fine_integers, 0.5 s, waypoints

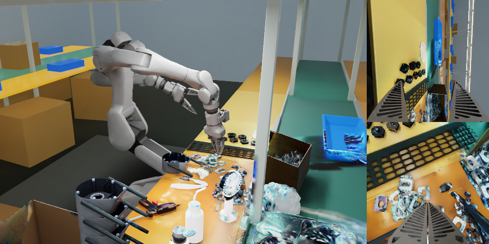R 588 -132 78, 11 24 -97, 91 -42 0, 0. L 362 263 192, 93 1 -38, 38 -1 93, 119. Camera 955 -1670 813, -32 88 -34, 94 34 0
58776,-13168,7838,-25096,-16078,-3339,0,36234,26330,19217,14946,14887,10135,11864

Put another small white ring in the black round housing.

58353,-13969,8267,-25219,-15983,-3309,0,36234,26330,19218,14946,14887,10135,11864
